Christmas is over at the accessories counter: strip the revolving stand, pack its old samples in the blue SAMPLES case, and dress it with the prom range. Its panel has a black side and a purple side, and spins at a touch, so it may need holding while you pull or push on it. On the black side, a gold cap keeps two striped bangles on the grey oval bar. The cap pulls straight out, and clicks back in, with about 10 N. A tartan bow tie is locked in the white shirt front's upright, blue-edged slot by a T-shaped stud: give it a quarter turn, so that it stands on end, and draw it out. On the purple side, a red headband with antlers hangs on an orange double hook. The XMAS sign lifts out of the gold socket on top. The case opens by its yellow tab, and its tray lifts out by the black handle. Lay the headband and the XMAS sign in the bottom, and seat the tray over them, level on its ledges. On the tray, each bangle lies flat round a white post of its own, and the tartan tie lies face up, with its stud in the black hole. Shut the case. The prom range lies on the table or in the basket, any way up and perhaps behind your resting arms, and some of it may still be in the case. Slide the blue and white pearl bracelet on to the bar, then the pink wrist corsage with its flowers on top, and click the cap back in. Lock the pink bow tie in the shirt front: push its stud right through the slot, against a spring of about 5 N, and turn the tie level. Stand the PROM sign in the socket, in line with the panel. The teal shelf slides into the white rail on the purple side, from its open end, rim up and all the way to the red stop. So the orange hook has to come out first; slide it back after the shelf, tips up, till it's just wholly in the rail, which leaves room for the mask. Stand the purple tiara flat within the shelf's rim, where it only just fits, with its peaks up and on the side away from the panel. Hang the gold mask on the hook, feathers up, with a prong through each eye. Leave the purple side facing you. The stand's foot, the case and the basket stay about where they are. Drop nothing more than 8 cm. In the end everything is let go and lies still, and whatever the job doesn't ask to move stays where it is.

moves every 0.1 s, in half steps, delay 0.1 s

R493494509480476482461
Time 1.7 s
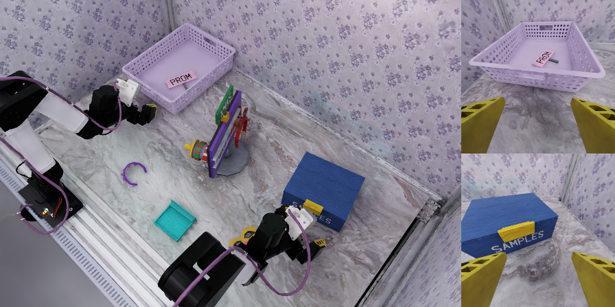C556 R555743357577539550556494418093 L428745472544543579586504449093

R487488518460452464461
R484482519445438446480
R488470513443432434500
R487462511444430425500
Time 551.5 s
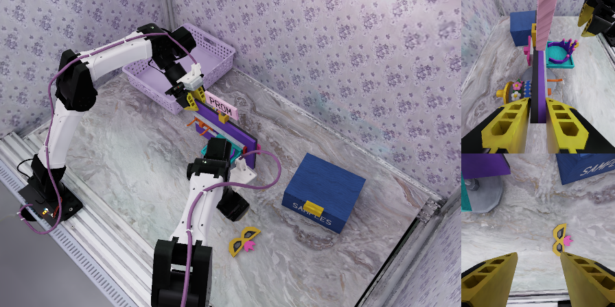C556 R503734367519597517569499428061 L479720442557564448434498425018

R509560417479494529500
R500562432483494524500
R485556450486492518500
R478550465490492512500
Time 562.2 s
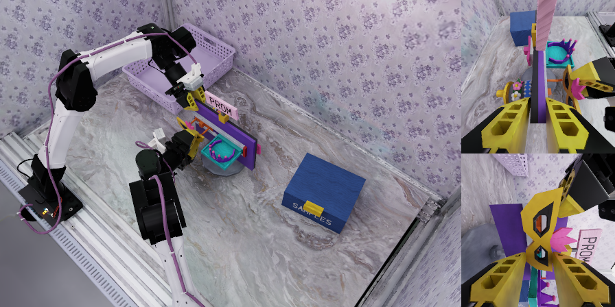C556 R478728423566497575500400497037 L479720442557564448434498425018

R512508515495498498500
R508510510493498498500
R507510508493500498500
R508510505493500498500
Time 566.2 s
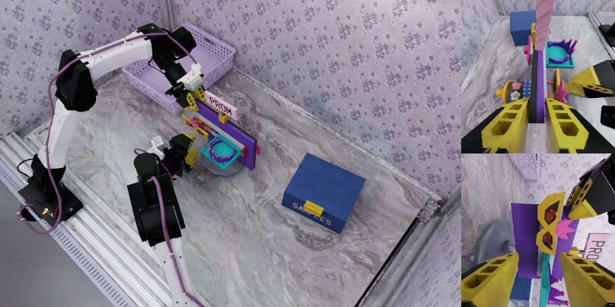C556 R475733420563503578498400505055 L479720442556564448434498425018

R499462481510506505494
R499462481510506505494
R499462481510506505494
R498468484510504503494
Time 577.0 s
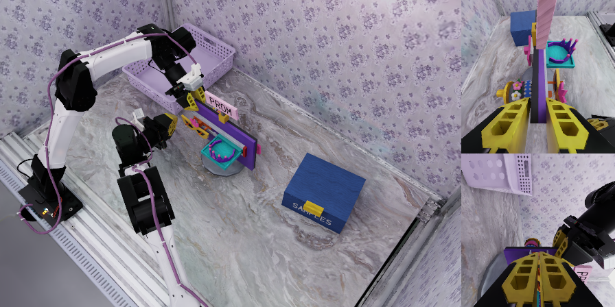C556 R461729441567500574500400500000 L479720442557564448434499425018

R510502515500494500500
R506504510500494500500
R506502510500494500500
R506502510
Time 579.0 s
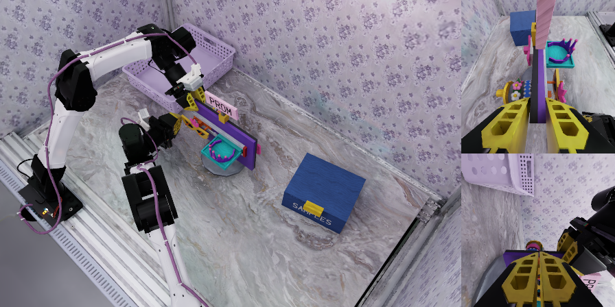C556 R463731443565501576499400502000 L479720442557564448434498425018

R513482489505500502500
R510474492508500503500
R508468493510500505500
R506466493510502505500
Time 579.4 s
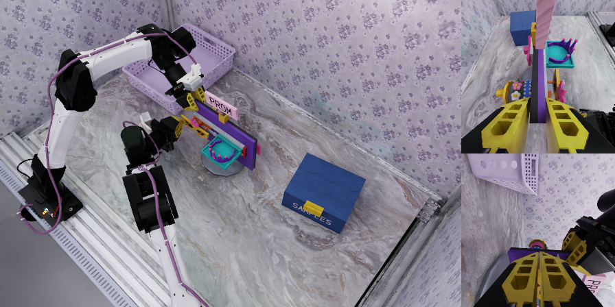C556 R464734442565502576498400505000 L479720442557564448434498425018

R505466492510502505500
R505466492510502505500
R506466493510502505500
R504464494510502505500
R505464496510502505500
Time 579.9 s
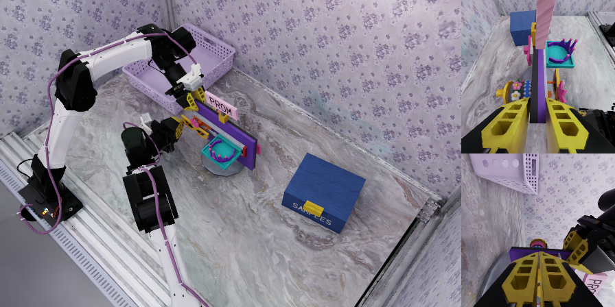C556 R464734442565502576498400504000 L479720442557564448434498425018

R504470499508500503500
R502484499
hold
R500512500
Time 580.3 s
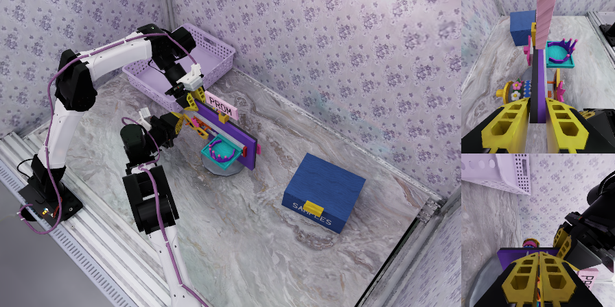C556 R465728442565500576501400499000 L479720442557564448434498425018

R500512500
R500510500
R500510500
R500510500
R500508500
R500508500
R500508500
R500508500
R498506501
R498506501
R500506500
R500506500
R500506496497508499500
R502508489497514499500
R502508484497520499500
R500508483497520499500
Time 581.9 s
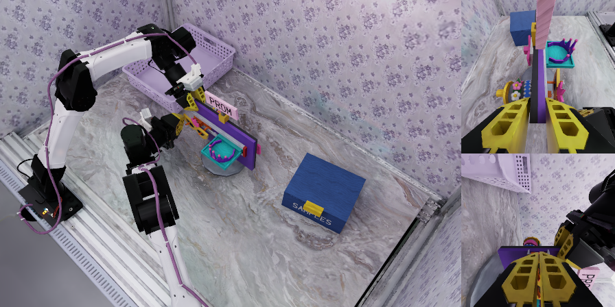C556 R466729441567500575500400500000 L479720442557564448434498425018

R497506486497518499500
R492508490497516499500
R490510491497512499500
R489512494497510499500
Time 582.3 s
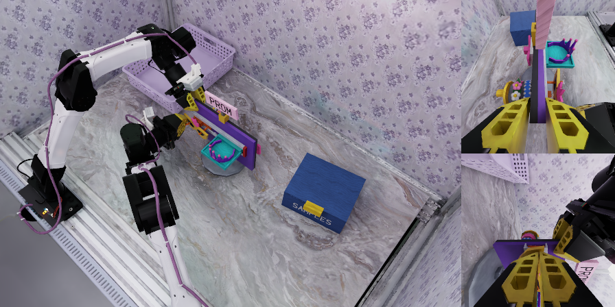C556 R468727439573499569501400498000 L479720442557564448434498425018

R491518493495506498500
R495518491495504498500
R498520490495504498500
R502520489495504498500
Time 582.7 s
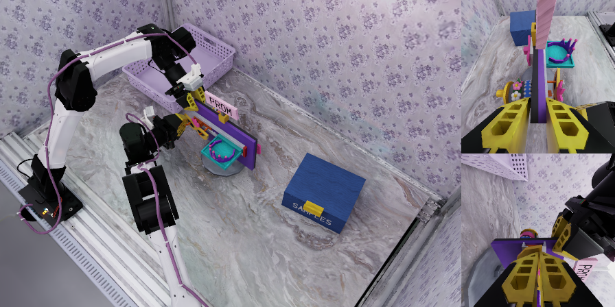C556 R468727438574499567501400498000 L479720442557564448434498425018

R502520489495504498500
R499514492
R495508493
R495506493
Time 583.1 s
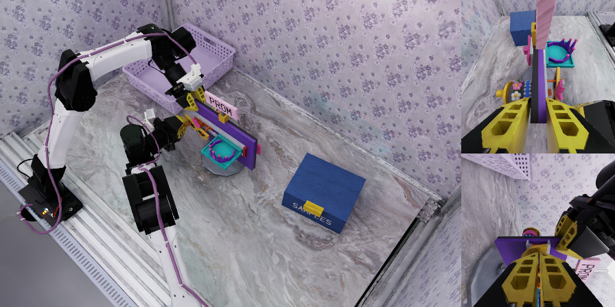C556 R469729438574500567500400500000 L479720442557564448434498425018

R493506494
R493506494
R498506494
R499506496
R497506497
R496506500
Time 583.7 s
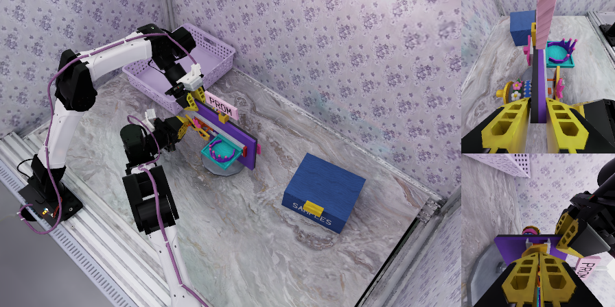C556 R469729437575500566500400500000 L479720442557564448434498425018

R496506500
R494506500
R496506501
R496506501
R496506501
R496506501
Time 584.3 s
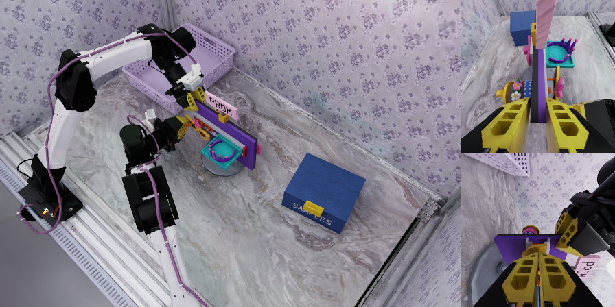C556 R469729437575500566500400500000 L479720442557564448434498425018

R498504501
hold
hold
hold
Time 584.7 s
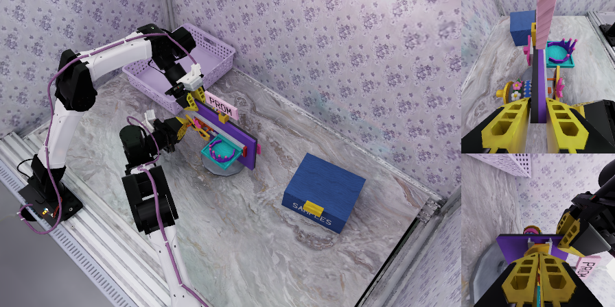C556 R468729437575500566500400500000 L479720442557564448434498425018

R484498491503502501500
R469496482503504503500
R444498466507498508500
R428500452511492511500
R459502432512486521540 L500500500500500500512
R497486420516484530540 L500500500500500500512
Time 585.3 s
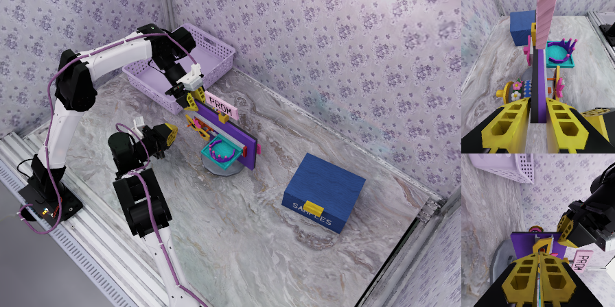C556 R459734431572502569501400502009 L479720442557564448434498425021

R549458398519486544540 L500500500500500500522
R571434389521484556521 L500500500500500500516
R581436375517486568512 L474484504495502504508
R583456370510490576500 L448468509491502510500
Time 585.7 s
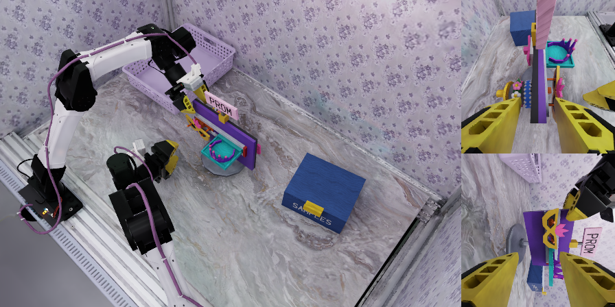C556 R466732409564513575519402501059 L479720442556564448433498426045

R580476362502496585500 L452452536499498503500
R575494354496500589500 L461456566503492497500
R569500345490506598500 L470480563503484497515
R565506340486510604500 L477508545498478501515
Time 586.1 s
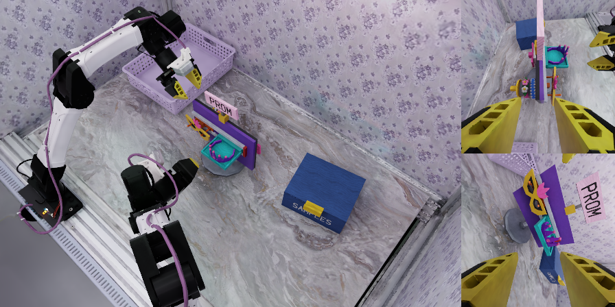C556 R477725391555531578552415498059 L474708448561564453435506425048

R559502340486516608500 L471530513490470508507
R552502339483520612500 L465514498495462504500
R550496350487524606500 L455494496501448502500
R548486362491526600500 L451488500504438500500
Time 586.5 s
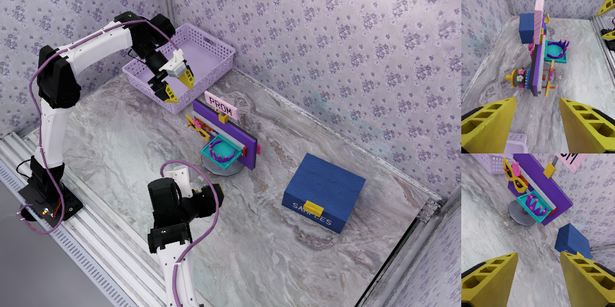C556 R489719369539554575587451490060 L467712446562565456444498417059

R538476391496526585500 L438502500502424506500
R527468413501522570500 L428516497497414510500
R513474437503516552500 L403528488495400515500
R507476452504512539500 L386530477496388517500
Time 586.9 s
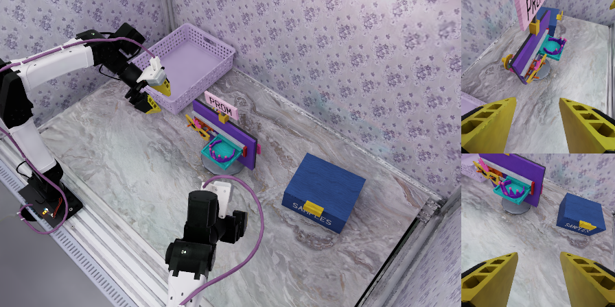C556 R502715353530568567595488470060 L450712436570569480478495403059

R494476468506506526500 L381524468501388513500
R488476479508500516500 L385518462505392507500
R484476487508498510500 L410512472505408502500
R489474489509500507500 L430508484504422499500
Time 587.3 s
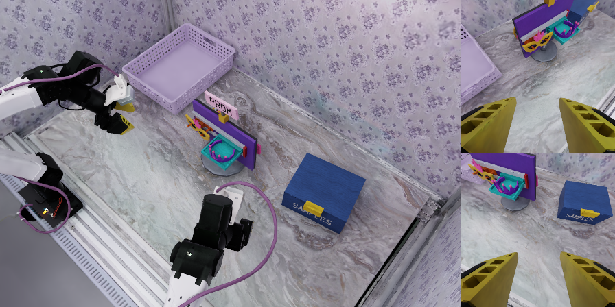C556 R502716350525571565595496468060 L431713424568572509517497401059

R493474488508502505500 L454510498502440499500
R494474490508502505500 L469516503500456500500
R496476491508502503500 L482518515499466503500
R498486494 L492516524499474503500
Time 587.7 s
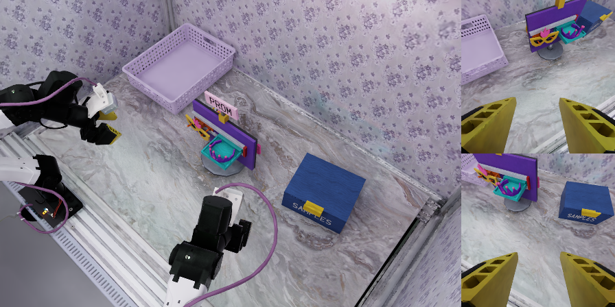C556 R501714349524570567595498468060 L424711417568570524535498406059

R499496498 L497514527501478502500
L500512523501482502500
L502512523503486501500
L505512519502488499500
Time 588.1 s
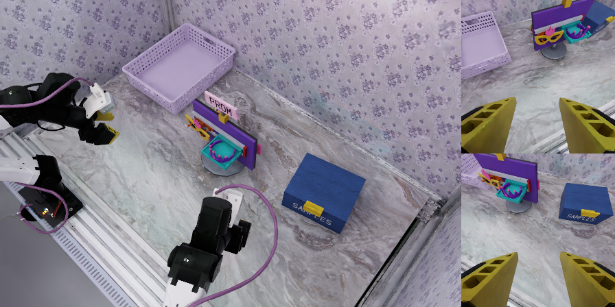C556 R501713349524570568595500467060 L423711418566570527540498408059

L506510517502490499500
L510500515503492497500
L511492511502496495500
L509492507
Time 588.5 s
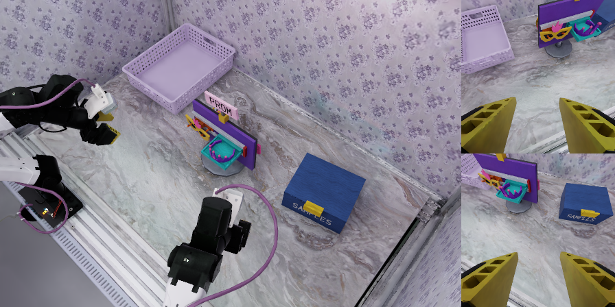C556 R501712349524569568595500467060 L422713419563571530545498411059

L507494502
L504498500
hold
hold
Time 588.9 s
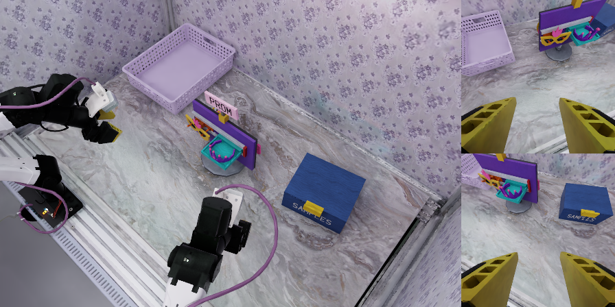C556 R501712349524569568595500467060 L423712420565570531545498411059

hold
hold
hold
hold
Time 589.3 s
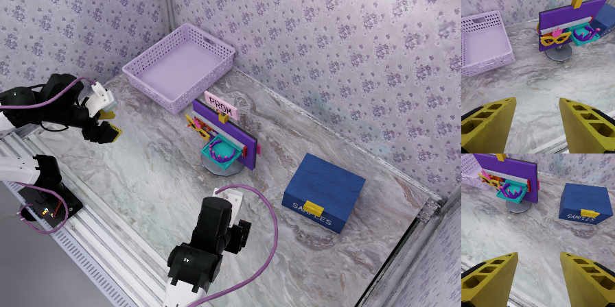C556 R501712349524569568595500467060 L424712420565570531545498411059

hold
hold
hold
hold
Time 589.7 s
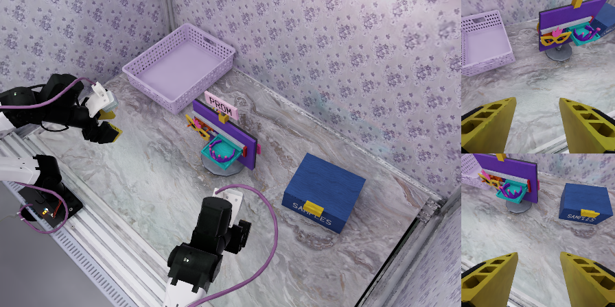C556 R501712349524569568595500467060 L423712420565570531545498411059

hold
hold
hold
hold
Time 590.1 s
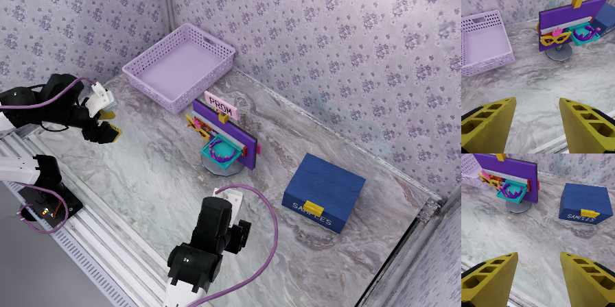C556 R501712349524569568595500467060 L423712420565570531545498411059

hold
hold
hold
hold
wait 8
done
